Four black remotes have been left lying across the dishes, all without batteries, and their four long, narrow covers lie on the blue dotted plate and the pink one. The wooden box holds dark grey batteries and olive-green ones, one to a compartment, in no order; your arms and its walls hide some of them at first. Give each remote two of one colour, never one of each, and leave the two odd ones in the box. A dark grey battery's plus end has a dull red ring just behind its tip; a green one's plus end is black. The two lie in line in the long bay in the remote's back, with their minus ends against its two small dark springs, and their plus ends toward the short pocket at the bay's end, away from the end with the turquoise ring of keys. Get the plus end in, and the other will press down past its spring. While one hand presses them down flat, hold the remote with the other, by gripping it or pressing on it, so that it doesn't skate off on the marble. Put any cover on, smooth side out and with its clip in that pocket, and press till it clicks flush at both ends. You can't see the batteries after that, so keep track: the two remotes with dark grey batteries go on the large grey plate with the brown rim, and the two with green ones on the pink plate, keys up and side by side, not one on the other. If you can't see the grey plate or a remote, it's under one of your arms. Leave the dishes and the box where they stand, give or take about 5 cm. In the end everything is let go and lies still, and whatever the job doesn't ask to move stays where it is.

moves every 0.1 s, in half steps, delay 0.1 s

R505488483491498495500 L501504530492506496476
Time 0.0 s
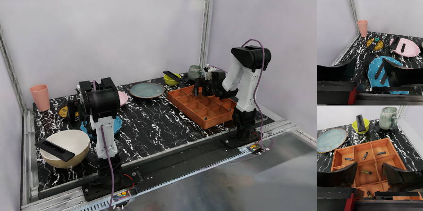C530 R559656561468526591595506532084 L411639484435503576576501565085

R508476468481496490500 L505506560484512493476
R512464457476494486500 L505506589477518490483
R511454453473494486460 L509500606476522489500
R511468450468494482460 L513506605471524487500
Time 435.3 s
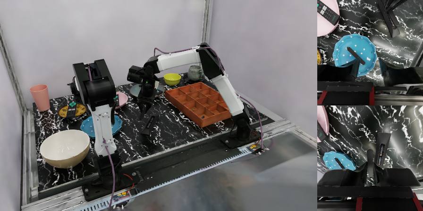C530 R482659506495594535597513478016 L444653484547570554576500435061

R563538498501510466490 L505514483
R552532497503508475490 L506512482
R543536499501506479490 L506510485
R543538496501504479490 L504502492
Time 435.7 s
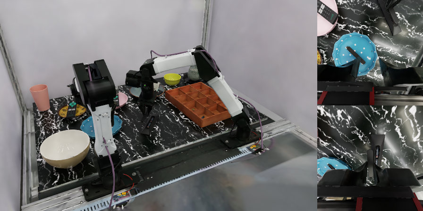C530 R485660506501593535596508475016 L444655482547571553575500433061

R543544496500504477490 L505498496
R543550496500504477490 L506498498
R542548497501504479490 L506500498
R542546497501504479490 L504500499
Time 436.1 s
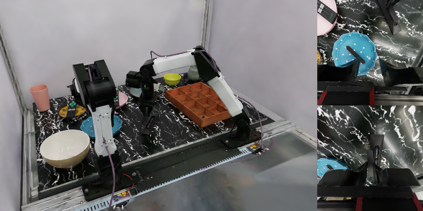C530 R485661506502594535596507475016 L444655482547571553574501433061

R540542496501502479490 L504500499
R539536497501502479490 L504500499
R539536497501502479490 L504500499
R540536496501502479490 L504500499
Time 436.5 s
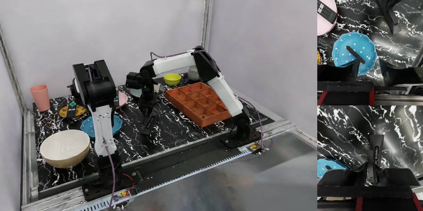C530 R486663506503593536596507475016 L444655482547571553574501433061

R537534495500502482490
R530522496499502486490
R519506498498502491490
R508496501
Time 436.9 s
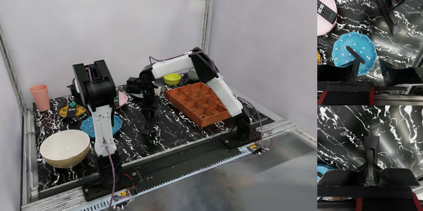C530 R490667505510593535597499474016 L444655482547570553574501433061

R504494502
R500496503
R495494504
R494494502
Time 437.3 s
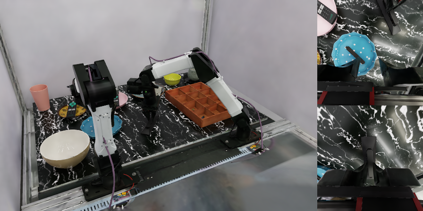C530 R491667505512593535596498474016 L444655482547570553574501433061

R493494503
R493494503
R493496503
R496498501
hold
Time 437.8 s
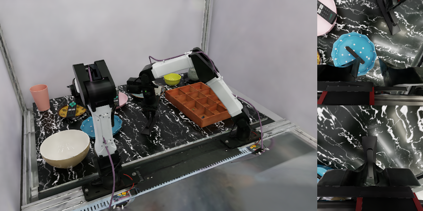C530 R490667505511593535596499474016 L444655482547570553574500433061

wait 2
R498504501
R500510500500500500490
R500514500
R500518497500500497490
R500516500
R500514500
R498506501
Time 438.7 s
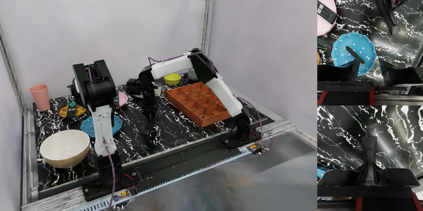C530 R490668505512593535596497474016 L444655482547570553574500433061

R498506501
R500506500
R500506500
R498506501
R500506500
R500506500
R501506502
R501506502
R500506500
R502504499
R502502499
R502500499
R502500499499500498522
R500500500499500498522
R497502500500500500519
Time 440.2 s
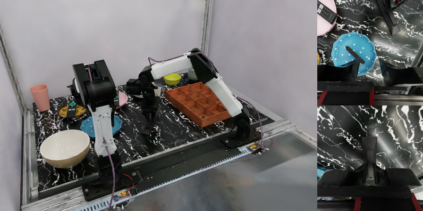C530 R491668505513593535596496473036 L444655482547570553574500433061

R496500501
R497490500
R499488498
R499488498
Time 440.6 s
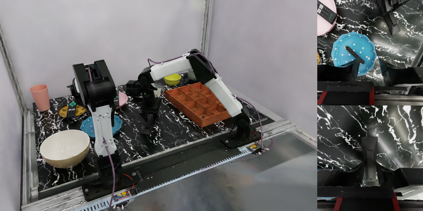C530 R490670505513593535596497473037 L444655482547570553574500433061

R496470501502500506500
R491452502502500512500
R488440502504500515500
R487426503504500517500
R487430503504500517500
R490442500503500513500
R491460486493500511469
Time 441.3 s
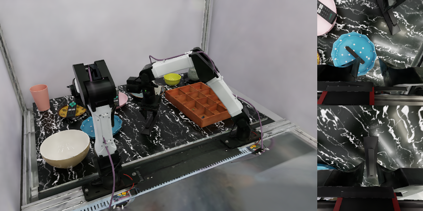C530 R489665506509593536596501473037 L444655482547570553574500433061

R492472471485498507469
R490478456475498507479
R488480448471498508500
R491482454474498506500
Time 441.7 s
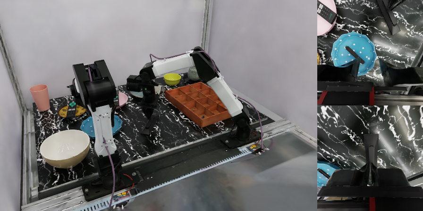C530 R488664503507595531596501473003 L444655482547570553574500433061

R493484454475498505500
R492486455477498503500
R495490455477498503500
R496492457478498502500
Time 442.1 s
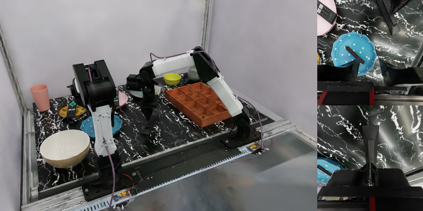C530 R488664499506597523596501473003 L444655482547570553574500433061

R497500464483498501500
R497506471486498501500
R498512476490498500500
R498514478490498500500
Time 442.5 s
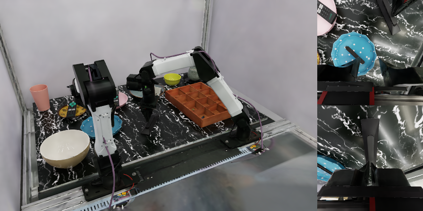C530 R487664497505598519596500473003 L444655482547570553574500433061

R499514480493498501500
R499514480492498499500
R502514480492498499500
R502512480492498499500
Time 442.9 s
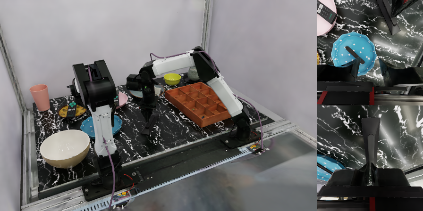C530 R487664497504598519596501473003 L444655482547570553574500433061

R502512480492498499500
R502510480493498498500
R501506486
R501504492
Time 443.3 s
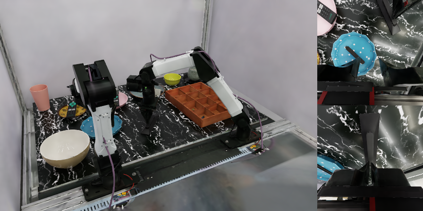C530 R487665495504599516597500474003 L444655482547570553574500433061

R502504499
R503504503
R503502503
hold
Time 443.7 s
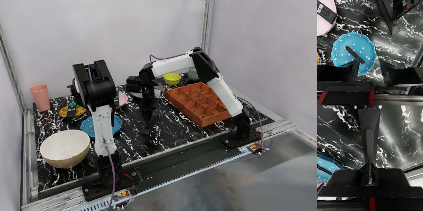C530 R487665494505599515597499474003 L444655482547570553574500433061

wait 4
R503504503
R504508505500502497500
R504512505
R504514505
R505516503499502496500
R505518503
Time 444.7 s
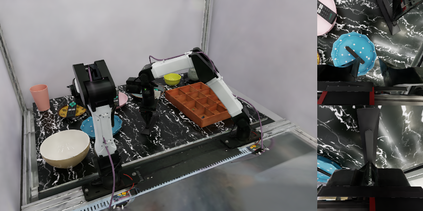C530 R488667494506599515597497474003 L444655482547570553574500433061

R511532501500502490500
R517546499499500486500
R530570496496500480500
R542588497496502473500
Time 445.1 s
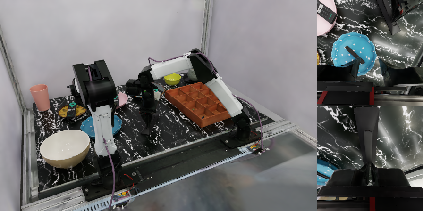C530 R488669494508599514597496474003 L444655482547570553574500433061

R546596496496502470500
R550606495495500468500
R550604495495502468500
R550604495495502468500
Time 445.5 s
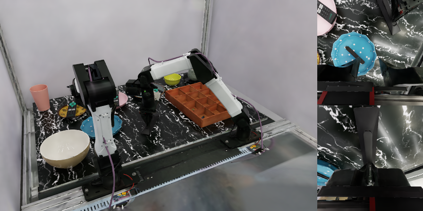C530 R488669494508599514596496474003 L444655482547570553574500433061

R536574497497500477500
R521544501500500487500
R515528503501500492500
R508514504502500496500
R508516504
R508516504
R508516504
R508516504
R508516504
R508516504
R508516504
R508516504
R508516504
R508516504
R508516504
R508516504
R508516504
R504508502500500497500
R500500500500500500500
R493468501502500509500
R485436504504500517500
R487438503504500517500
R487440503504500517500
R497450531503500513500
R509464559503500507500
